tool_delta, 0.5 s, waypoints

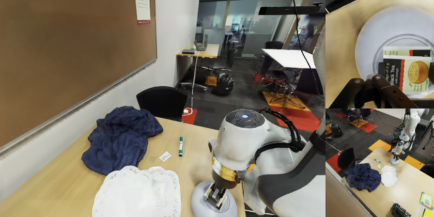R 191 517 231, 5 100 0, -68 4 -73, 60. Camera 604, 0 55 84, 100 1 0

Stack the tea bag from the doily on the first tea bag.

R504500498497499502460
